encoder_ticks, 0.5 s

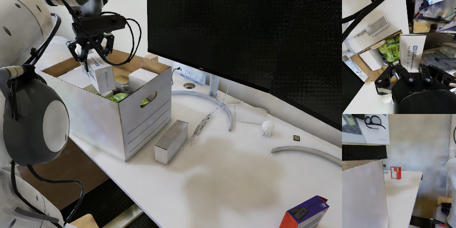R joints 33 -15 18 -100 6 92 -34, 288 406 355, 3 9 -100, -100 8 -2, 50. Camera 18 -353 734, 48 64 -59, 80 -60 0
2419,1877,2249,909,2119,3095,1663,50

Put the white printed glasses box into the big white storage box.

2498,2168,2338,1209,2040,3057,1543,50
